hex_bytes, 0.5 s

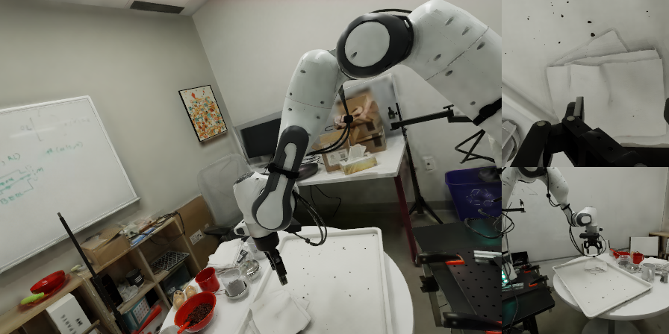R -88 504 673, -2 100 1, 26 2 -97, 78. Camera 653, -8 21 98, 94 34 0

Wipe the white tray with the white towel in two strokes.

7C97888A77F781B6FF1CD
